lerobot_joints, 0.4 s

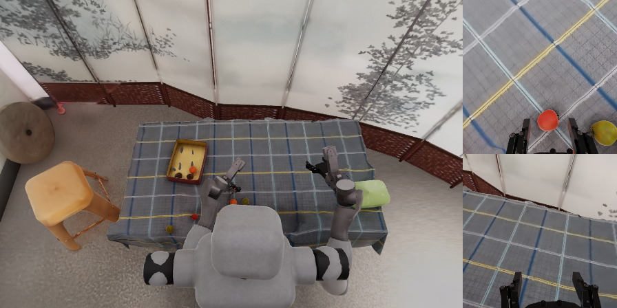R joints -7 21 22 -116 -4 52 41, 471 -354 259, 80 17 -57, 23 -97 4, 70. L joints -6 -6 20 -89 43 60 -46, 445 14 66, 38 -33 -87, -65 -76 0, 51. Camera -103 32 1397, 48 -1 -88, -2 -100 -1
{"right_j1.pos": -7.0, "right_j2.pos": 21.5, "right_j3.pos": 22.3, "right_j4.pos": -116.5, "right_j5.pos": -4.4, "right_j6.pos": 51.7, "right_j7.pos": 41.4, "right_grip.pos": 100, "left_j1.pos": -6.4, "left_j2.pos": -6.1, "left_j3.pos": 19.9, "left_j4.pos": -89.2, "left_j5.pos": 43.4, "left_j6.pos": 60.0, "left_j7.pos": -46.0, "left_grip.pos": 73}

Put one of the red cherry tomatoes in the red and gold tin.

{"right_j1.pos": -7.0, "right_j2.pos": 21.5, "right_j3.pos": 22.3, "right_j4.pos": -116.5, "right_j5.pos": -4.4, "right_j6.pos": 51.7, "right_j7.pos": 41.4, "right_grip.pos": 100, "left_j1.pos": -5.9, "left_j2.pos": -7.5, "left_j3.pos": 18.1, "left_j4.pos": -84.5, "left_j5.pos": 42.2, "left_j6.pos": 55.2, "left_j7.pos": -42.5, "left_grip.pos": 74}
